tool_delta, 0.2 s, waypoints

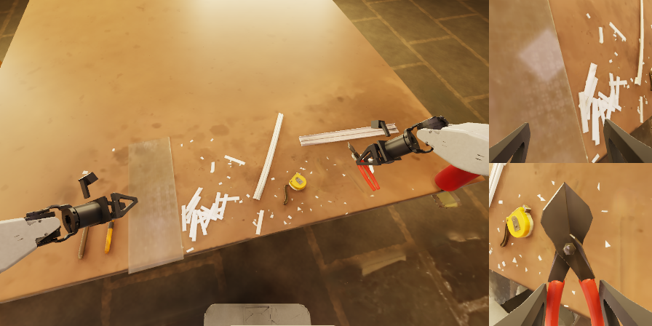R 395 679 422, -55 83 8, 80 50 34, 44. L -343 668 268, 50 67 55, 81 -58 -3, 62. Base. Head 0 58. Camera 810, 0 85 52, 100 0 0

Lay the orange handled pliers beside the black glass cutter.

R509480502507504501456 L499512507493501498507 E500501
